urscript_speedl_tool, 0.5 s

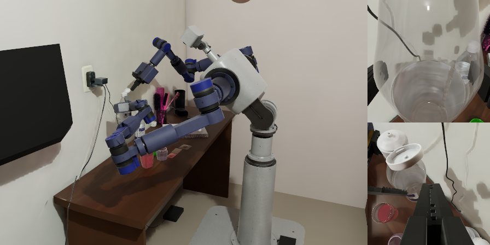R -269 463 1798, -62 71 -34, -48 -1 88, 0. L -302 548 1724, -40 33 85, 91 0 43, 65. Base. Camera 847, 0 34 94, 100 0 0

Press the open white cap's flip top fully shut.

speedl(in_tool([0.023, -0.020, 0.024, 0.00, 0.00, 0.01]), a=5) # right
rq_move(255) # right
speedl(in_tool([0.001, 0.000, 0.000, 0.00, 0.00, 0.00]), a=5) # left
rq_move(180) # left
set_base([0.000, 0.000, 0.000])
